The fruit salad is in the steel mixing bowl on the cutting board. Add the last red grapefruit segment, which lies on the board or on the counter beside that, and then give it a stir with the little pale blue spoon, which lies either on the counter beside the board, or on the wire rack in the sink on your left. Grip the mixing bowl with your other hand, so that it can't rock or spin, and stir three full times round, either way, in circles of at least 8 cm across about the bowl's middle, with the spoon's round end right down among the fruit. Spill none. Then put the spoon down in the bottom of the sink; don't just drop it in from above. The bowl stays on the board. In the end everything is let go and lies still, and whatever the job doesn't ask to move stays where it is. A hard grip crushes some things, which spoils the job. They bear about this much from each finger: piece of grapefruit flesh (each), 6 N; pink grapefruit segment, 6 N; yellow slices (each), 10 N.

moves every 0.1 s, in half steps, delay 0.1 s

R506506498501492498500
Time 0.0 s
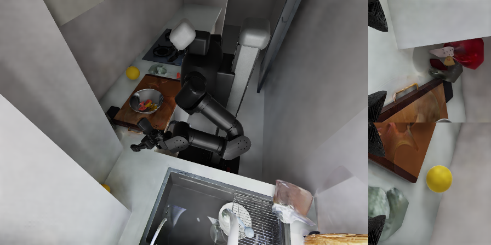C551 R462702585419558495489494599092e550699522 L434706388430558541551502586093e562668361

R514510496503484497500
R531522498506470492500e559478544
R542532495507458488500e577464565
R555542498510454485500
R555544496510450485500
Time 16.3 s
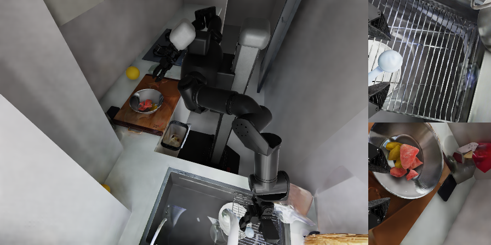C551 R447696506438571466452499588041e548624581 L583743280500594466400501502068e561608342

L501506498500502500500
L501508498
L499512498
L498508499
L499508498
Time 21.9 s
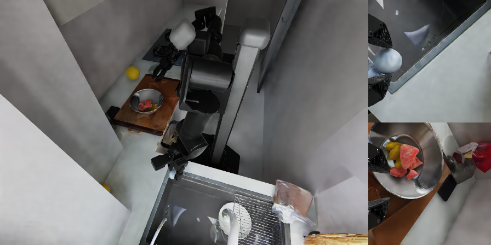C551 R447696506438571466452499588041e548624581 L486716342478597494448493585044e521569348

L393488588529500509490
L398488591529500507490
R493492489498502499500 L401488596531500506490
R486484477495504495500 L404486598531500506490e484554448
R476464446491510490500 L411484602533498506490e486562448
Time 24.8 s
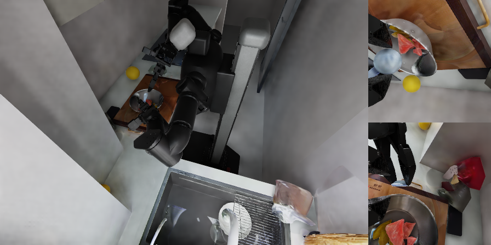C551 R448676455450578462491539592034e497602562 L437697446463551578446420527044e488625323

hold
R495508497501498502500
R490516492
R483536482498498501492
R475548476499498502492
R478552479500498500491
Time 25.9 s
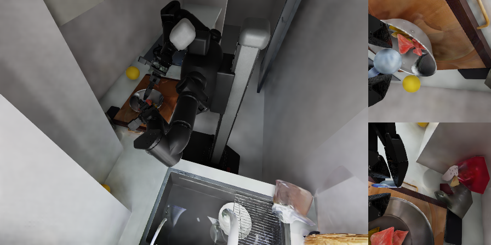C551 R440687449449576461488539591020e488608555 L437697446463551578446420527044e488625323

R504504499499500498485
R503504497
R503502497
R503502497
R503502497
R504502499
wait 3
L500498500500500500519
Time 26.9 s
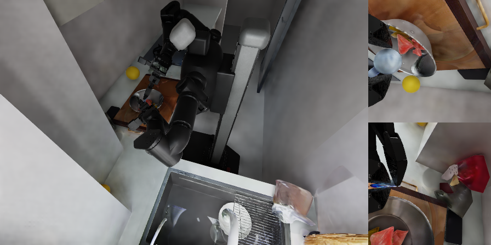C551 R439688450449576461489539591005e487608555 L437697446463551577446420527044e488625323

L500498500500500500519
L500498500500500500517
R495500503 L500500500500500500507
R495498503
R497500503
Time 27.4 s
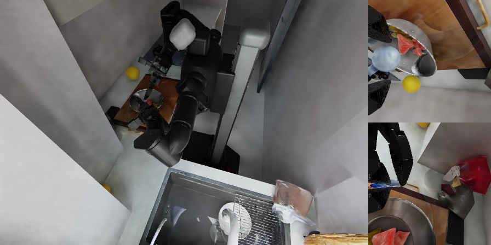C551 R440688449449577460488539591005e487608555 L437697446463551577446420527062e488625323

R496500501
hold
L507490486
L513482472
R498504515503500497496 L502488462489502513500
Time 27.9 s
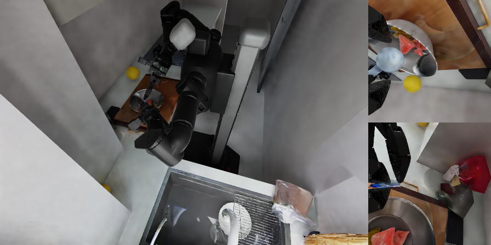C551 R440688449449577461489539591005e487608555 L438696446464551578446420527062e490624323

R497510530507498494496 L492496463478506525500
R488516563515500486496 L479518483470510535494
R482524589521500478496 L465534501464512543494
R473522602524500479496 L466540513463512541492
R474524606524500479496 L469542516465512540494
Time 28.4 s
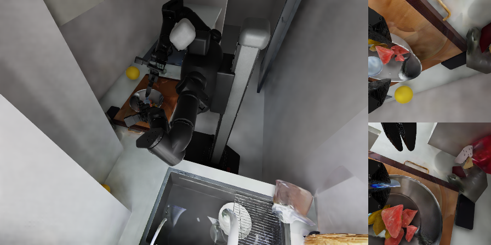C551 R440694463462587470490528595005e492604558 L432698439452557567475418552057e489624323

R477522593520500480496 L474548517465512538493
R478518580518500483496 L478552518465512538495
R485512554512500489496 L491546519469510533494
R488508532507502494496 L501544518474508527500
R495504514 L506532515484506517500
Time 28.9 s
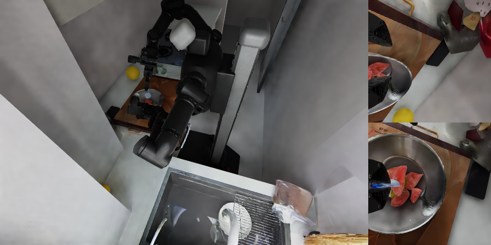C551 R436700482476596484492515599005e493601558 L425707444437555555510436576048e478643329

R497500503 L506526509490504509500
R500498500e499512504 L503514503495502505500
Re500512506 L504510501e491500504
L501506498e492496502
hold
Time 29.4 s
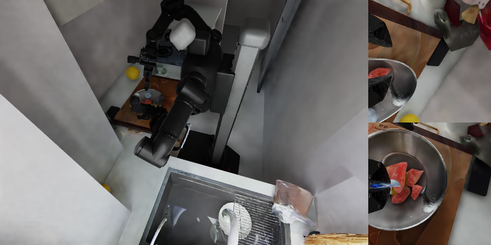C551 R436700483477596485493514599005e493602558 L426711446435554553516442580047e475648332

hold
hold
hold
hold
hold
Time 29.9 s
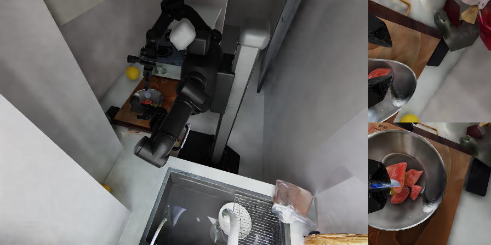C551 R436700483477596485493514599005e493602558 L426711445435554553516442580047e475649333

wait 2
L499508504498500499500
L498518509
L501526518500500500493
L504534522500500500493
L508536523499500498493
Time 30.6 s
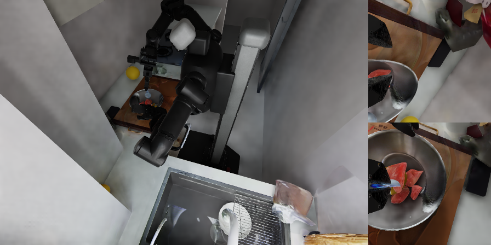C551 R436700483477596485493514599005e493602558 L425715448434554552516442580043e473652335

L507530519
L505520513
L504514507
L503508503500500500462
L502504501500500500462
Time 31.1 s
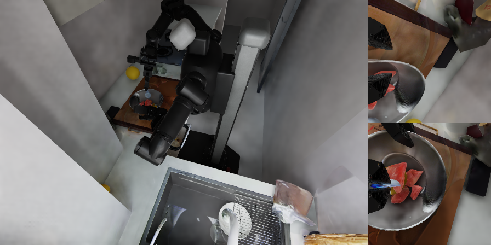C551 R436700483477596485493514599005e493602558 L426720451435555552515442580033e472657339

L502502501499500498473
L502502501500500500493
hold
L502504499
hold
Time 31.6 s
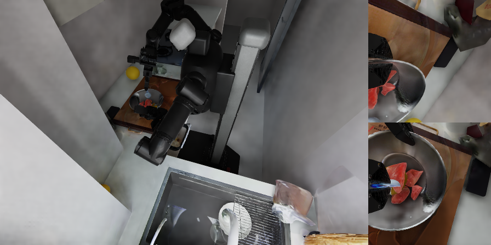C551 R436700483477596485493514599005e493602558 L426720452434554552516442580005e472658339

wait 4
R507504488
R512510474
R528524443
R541532419
R551548443
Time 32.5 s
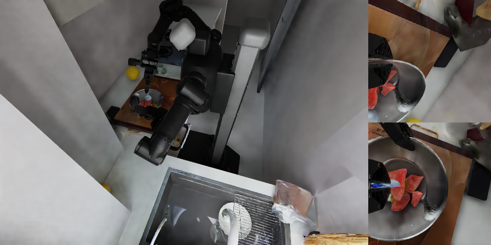C551 R438702476475596485494514599005e490604556 L426720452434554552516442580005e472658339

R550560479
R537564513e500544515
R529562530e508540523
R516542543
R513524548
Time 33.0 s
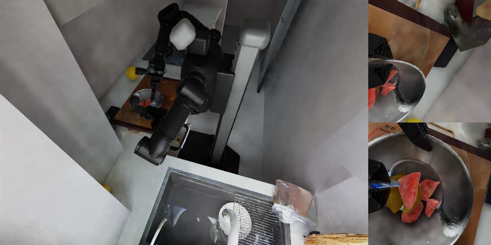C551 R445715474475596484492515599005e488611556 L426720452434554552516442580005e472658339

R503518567503500495496
R493516576503500495496
R466508567
R443502558
R425500538
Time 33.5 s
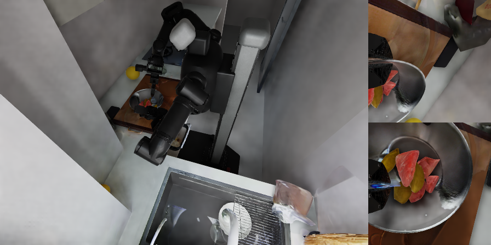C551 R444718487478596484492515599005e494611562 L426720452434554552516442580005e472658339

R419502521
R416502495
R423502475
R438502454
R454502444
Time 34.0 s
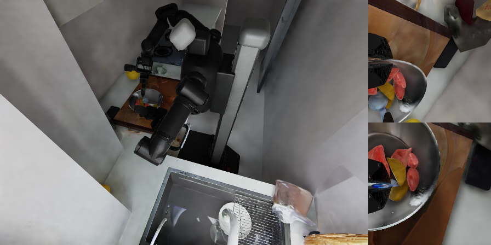C551 R425717486478596484492515599005e485610553 L426720451434554552515442580005e471658339

R478502433
R496498422
R525498423
R543500429
R564502446
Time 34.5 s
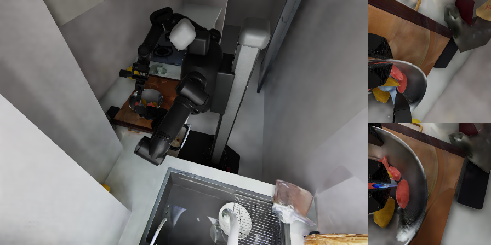C551 R422717471476596486494513599005e478612544 L426721451434554552515442580005e472658339

R581504456e504522514
R590504482e515524533
R590502503
R569500534
R563504550
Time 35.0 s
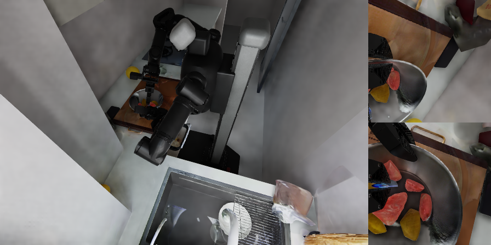C551 R439717467475596485493514599005e481614549 L426721452435555553516442580005e472658339

R546506564 L495498497
R531506572 L495498495
R508506577 L492498494
R488504573 L490498494
R463504565 L492500494
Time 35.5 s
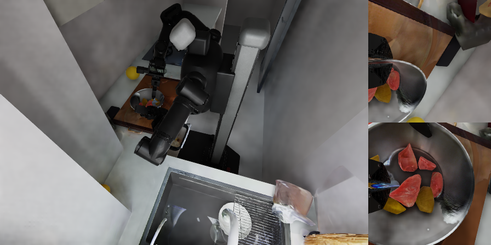C551 R446717483477596484492514599005e492613561 L427721452435555553516442580005e472658339

R441500557 L493500496
R425500538 L495500497
R416498520
R420498488
R420500469
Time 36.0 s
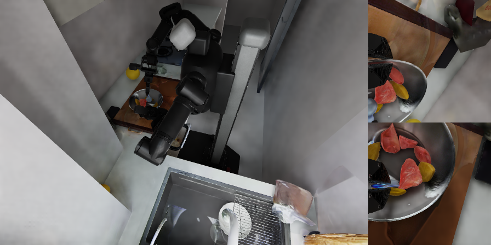C551 R431718491478596484492514599005e490611559 L426721451434555552515442580005e472658339

R446500444
R465500431
R488500424
R502500421
R507500448
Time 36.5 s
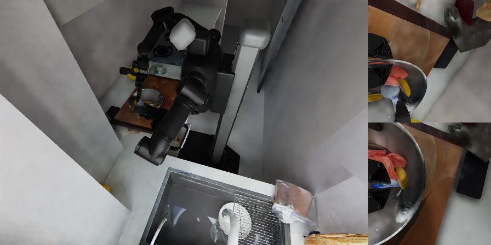C551 R420718478476596486494513599005e480612547 L426721451434555552515442580005e472658339

R507500478
R503500495
R501500496
R501500496
R501500496
R501500496
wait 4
R516500473
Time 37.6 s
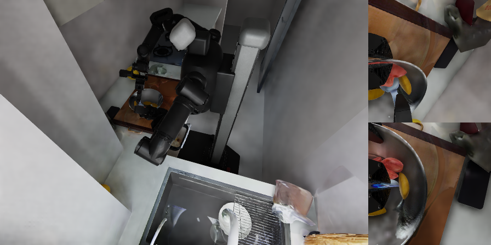C551 R421718473477596485493514599005e478613544 L426721451434555552515442580005e472658339

R532500448
R556500446
R570500459
R581500487e516516529
R586502504e524516543
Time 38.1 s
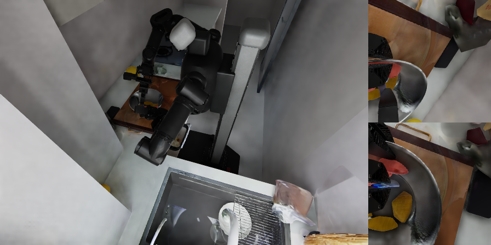C551 R430717466475596486494513599005e478613544 L426721451435555552516442580005e472658339

R578504529 L496500499
R563502552 L495500497
R544506571 L495500495
R518502578 L495500495
R492500581 L495498497
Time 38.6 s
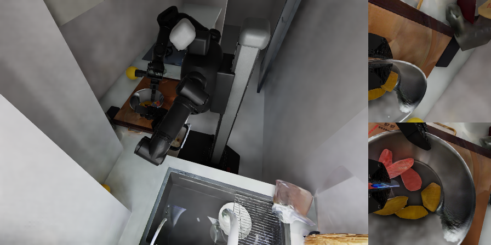C551 R445718473477596484492515599005e486615556 L427721452435555553516442580005e472658339

R480500580 L495498497
R455498572 L495500497
R438500564 L495500497
R422500541 L497500497
R417500524
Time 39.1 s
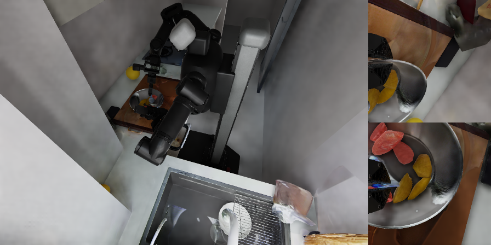C551 R437718489478596483492516598005e492612561 L427721452435555553516442580005e472658339

R417500497
R418500480505504503496
R435502463505504503496 L505498505
R454502450 L506498507
R481502437 L506498507
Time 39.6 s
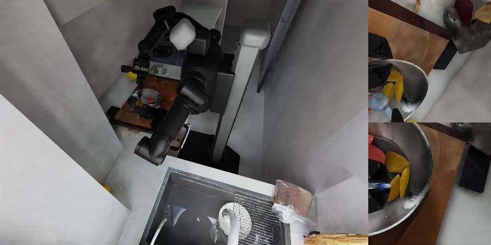C551 R422717485478596484493514599005e483612551 L425721451434555551515442580006e472658339

R499500432 L505498505
R524502434 L503498503
R543502437
R564504452
R577504463
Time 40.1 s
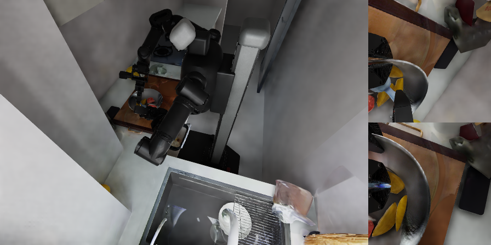C551 R423717467476596486495513599005e477614543 L426721451434555552515442580006e472658339

R588504489e517518535
R592504511e527518549
R583506534 L495500497
R575508549500494494496 L493500496
R555512568501496496496 L490500494
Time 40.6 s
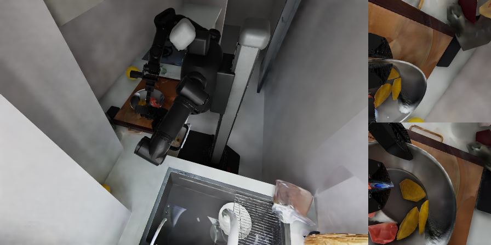C551 R440717469476596485494514599005e483615551 L428721452436555553516442580005e472658339

R524504576 L490500494
R493500583 L490500494
R480500580 L493500496
R455502574 L495500495
R439502568 L497502497
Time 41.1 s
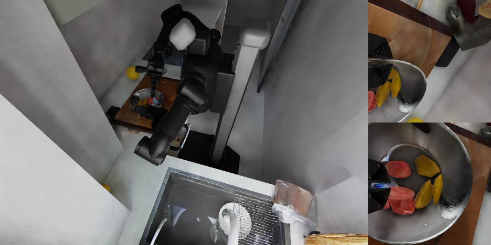C551 R443717484478596483491516598005e492614561 L427720452435555553516442580005e472658339

R422502548504504501496 L497502497
R411502532507504502496
R411500507507504504496
R415500491507504504496 L506502500
R437500467505502503496 L506502500
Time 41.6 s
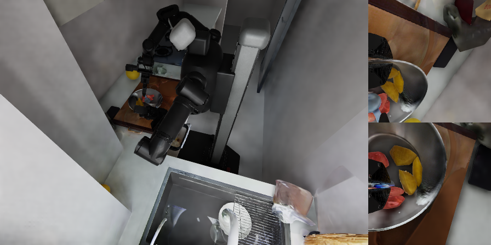C551 R426718487478596483492515598005e487613555 L426720451434554552515442580005e472658339

R459500445 L506502500
R481500435 L507502502
R498500430 L507502502
R502500460 L505502503
R498498486 L505500503
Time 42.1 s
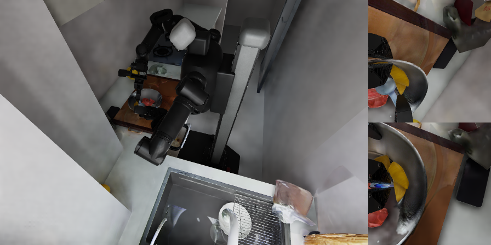C551 R420718475478596485493514599005e478614544 L425720451434554552515442580005e472658339

R495498505 L505500503
R495498505 L505502503
R495498505
R495498505
R497498505
R497500503
R497500503
R497500503
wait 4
R512498476500502508496
R526498450500504516496
R554500445496500518496
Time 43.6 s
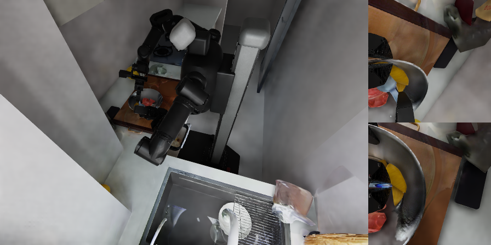C551 R420718471473595487494512599005e478615544 L426720451434554552515442580005e472658339

R570500453496498516496
R588506487497498513496
R597510508497498513496
R590514534
R577512548
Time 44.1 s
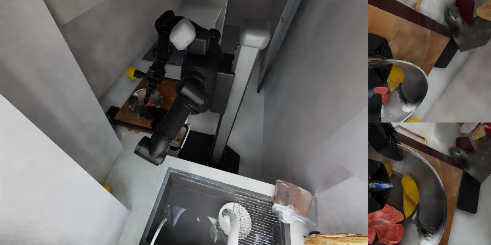C551 R435716467456588485494514599005e483618552 L426720451434555552516442580005e472658339

R546506566
R528504573
R514504546
R508504514
R508504498
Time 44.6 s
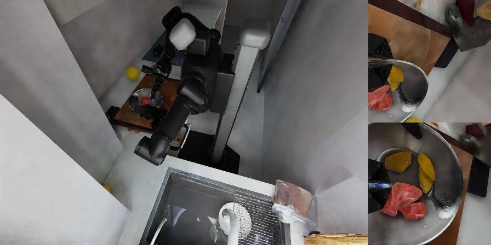C551 R442717480456589485494514599005e493617563 L426720452435555552516442580005e472658339

R510504497
R510504497
R510504497
R508502498
R506502498
hold
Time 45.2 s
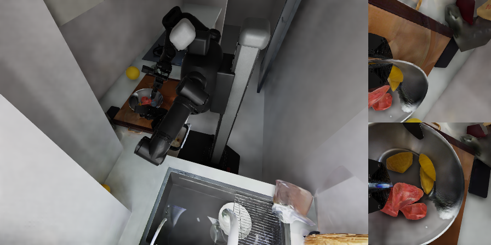C551 R443717480457589485493514599005e493617563 L426721452435555552516442580005e472658339

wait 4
R500482500
R500462500
R494416500
R490382501
R465364493483496507496 L498500501500500500528
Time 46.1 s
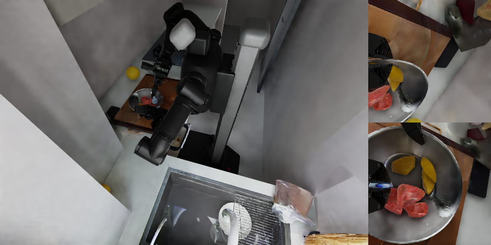C551 R445708480460590485493513599005e497612564 L426721451435555552516442580005e472658339

R446362490467490509496 L498500501500500500528
R435382498461492510496 L496480491500500500523
R435402498461494510496 L495464481500500500509
R455438502475498507496 L494428477506506507509
R468458504485500504496 L498404478510510514507
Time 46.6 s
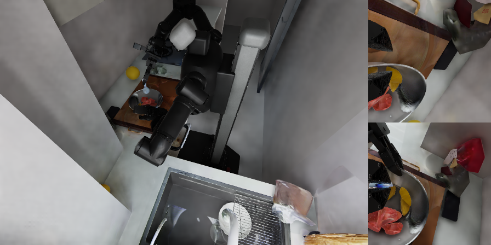C551 R435682477458581459484538591005e510605571 L426719449435556551515443581032e472655337

R487480499492498502496 L515404510516522529515
R488490503 L536416550525534539512
R496496501 L549434561525536539518
R496496501 L546438558525536539513
R496496501 L539446554521532534515
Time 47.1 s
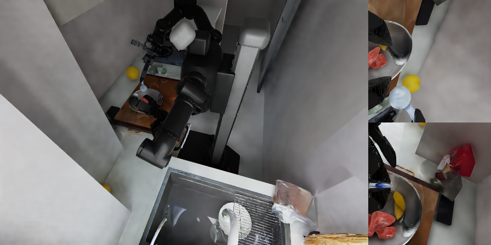C551 R432677477458578454483543589005e511605572 L434694457441524577553440560053e477647331

R496496501 L530454544518524528510
R496496501 L521466532513516519509
L513480519509510512505
L504488509503506505500
L501494504
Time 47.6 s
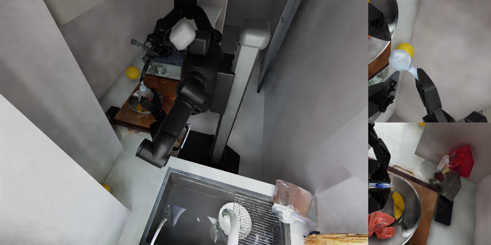C551 R431676477457578454483543588005e512605572 L440686466452504588573446542068e476651333

L499492502
L499492502
L499492502
L499492502
L501494502
hold
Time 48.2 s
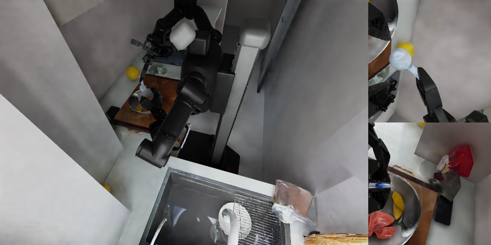C551 R431676477457577454483543588005e512605572 L440686466453504588573446541068e476651333

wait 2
L493500506500502508500
L488500511500506515500
L476504525498508517495
L468504537499508519495
L471500541499504513492
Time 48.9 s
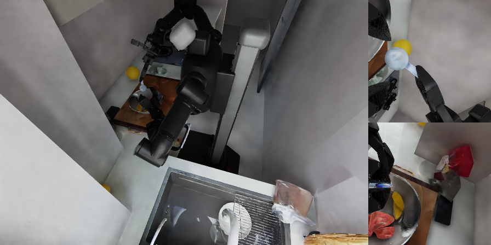C551 R431676477457577454483543588005e512605572 L438685470457499590580453538066e473653335

L479500539499502504495
L487500528
L490500517
L493504506500498500460
L496502501500498500460
